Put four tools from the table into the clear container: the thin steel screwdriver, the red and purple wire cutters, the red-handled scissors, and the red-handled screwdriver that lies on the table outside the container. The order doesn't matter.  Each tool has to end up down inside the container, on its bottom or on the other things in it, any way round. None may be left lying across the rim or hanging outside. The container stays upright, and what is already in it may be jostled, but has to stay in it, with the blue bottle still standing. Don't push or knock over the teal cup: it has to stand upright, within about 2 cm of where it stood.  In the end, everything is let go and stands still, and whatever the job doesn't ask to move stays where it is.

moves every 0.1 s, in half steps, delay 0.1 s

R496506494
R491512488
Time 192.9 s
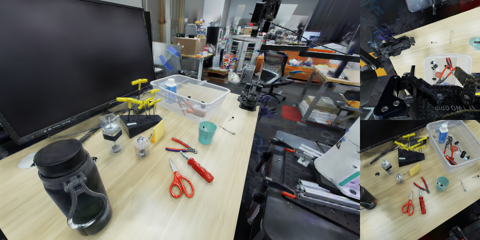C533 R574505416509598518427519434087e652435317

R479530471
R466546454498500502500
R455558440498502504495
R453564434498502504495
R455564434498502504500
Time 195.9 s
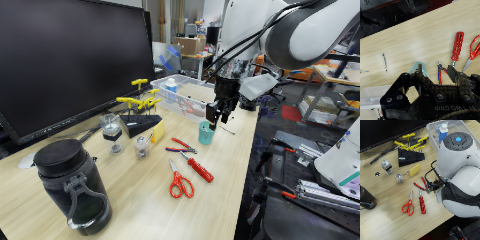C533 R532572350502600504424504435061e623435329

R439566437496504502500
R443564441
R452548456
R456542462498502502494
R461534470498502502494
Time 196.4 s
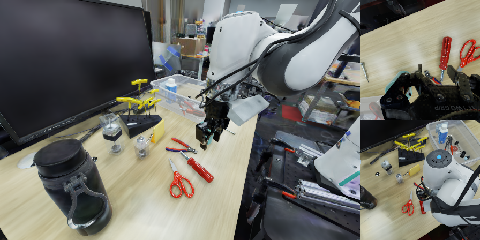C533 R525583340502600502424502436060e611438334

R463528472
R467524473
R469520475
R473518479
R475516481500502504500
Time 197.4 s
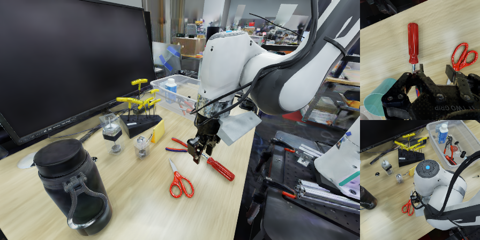C533 R520590332501600500423501436055e602442336

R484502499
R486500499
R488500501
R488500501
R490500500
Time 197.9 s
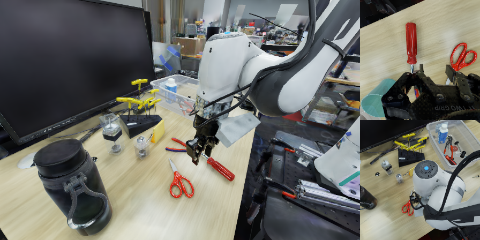C533 R519591332500600500423500436055e601443337

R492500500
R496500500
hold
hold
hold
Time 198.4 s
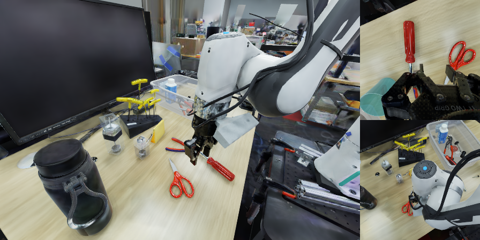C533 R518591332500600501423500437055e600443337

hold
R512502501
R522504503
R538506504
R552508506
R566506507
R574502509498498500500
R577496513
R577490515
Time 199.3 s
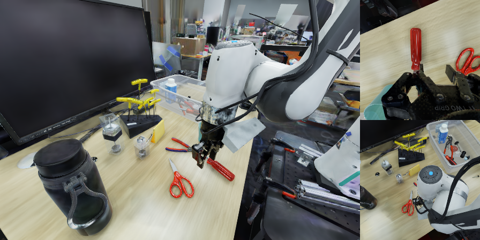C533 R524594332501600500423501437055e601443336

R571488515
R565488511
R548504510
R536520506
R524530507
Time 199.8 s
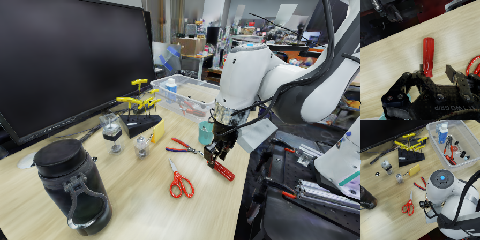C533 R533596333501600500422500437055e605441336

R518538507
R514538505
R512536501
R508528500
R506522498
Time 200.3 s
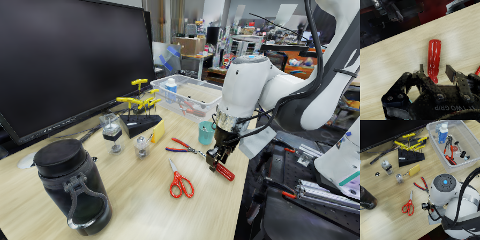C533 R535601334500600500423500436055e601443338

R504512500
R502506500
hold
hold
hold
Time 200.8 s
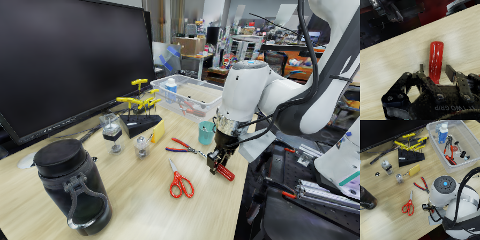C533 R536604334500600499423500436055e599444338

hold
R500498500500500500460
R502498498500500500460
R502498498500500500460
R502498498500500500460
R502492500500500500468
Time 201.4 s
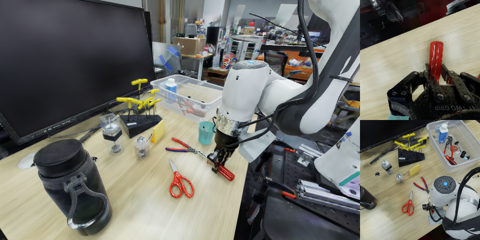C533 R535604334500600499423500436030e599444338

R500486500500500500471
R500466502500500500471
R500448502500500500471
R500418508
R507394520
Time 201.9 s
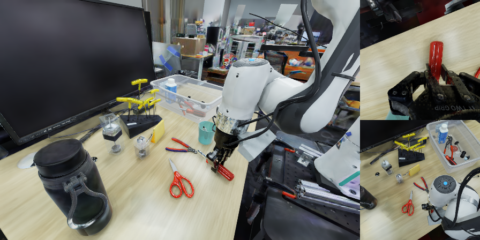C533 R534601333499600499422498437028e601443337

R510374538
R514364551
R515370559
R515382561
R516418543
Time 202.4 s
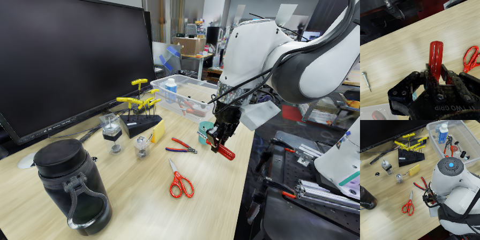C533 R532582340499600500422499437028e616437331

R517452525
R517478511
R516490503498496496490
R516494503498498496490
R516494503498498496490
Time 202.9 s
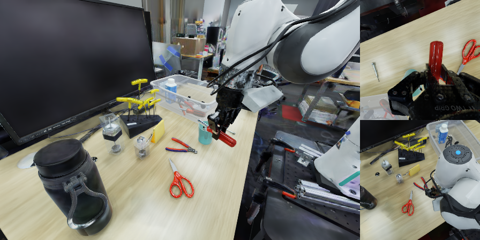C533 R532575344498600501422499437028e623435328

R514492503
R510492502
R506492500
R504496498
R502500498
